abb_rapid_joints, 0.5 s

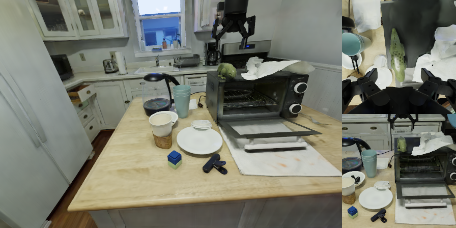R joints -202 -63 60 -87 -90 21, 684 -132 320, 1 0 -100, -68 -74 -1, 85. Camera 377 410 350, 71 -53 -46, -63 -78 -7
MoveAbsJ [-202.1,-63.3,60.4,-87.4,-89.7,20.6], vmax, fine, tool0;
g_MoveTo 85.0;

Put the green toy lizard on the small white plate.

MoveAbsJ [-202.0,-61.1,58.4,-87.3,-89.7,20.7], vmax, fine, tool0;
